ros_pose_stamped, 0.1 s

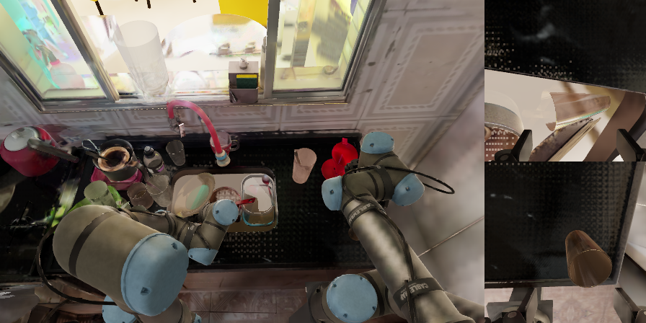R 251 -406 274, -23 -11 -97, 5 -99 10, 80. L 322 150 121, 28 40 -87, -34 89 30, 88. Camera -115 -31 1179, 55 1 -84, -2 -100 -2
right_pose: {position: {x: 0.2510, y: -0.4056, z: 0.2741}, orientation: {x: 0.991, y: 0.021, z: -0.119, w: 0.052}}
right_gripper: {position: 0.0805}
left_pose: {position: {x: 0.3216, y: 0.1499, z: 0.1208}, orientation: {x: -0.143, y: 0.957, z: 0.185, w: 0.174}}
left_gripper: {position: 0.0876}

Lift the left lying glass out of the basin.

right_pose: {position: {x: 0.2509, y: -0.4057, z: 0.2741}, orientation: {x: 0.991, y: 0.021, z: -0.120, w: 0.052}}
right_gripper: {position: 0.0796}
left_pose: {position: {x: 0.3215, y: 0.1499, z: 0.1207}, orientation: {x: -0.143, y: 0.957, z: 0.185, w: 0.174}}
left_gripper: {position: 0.0848}
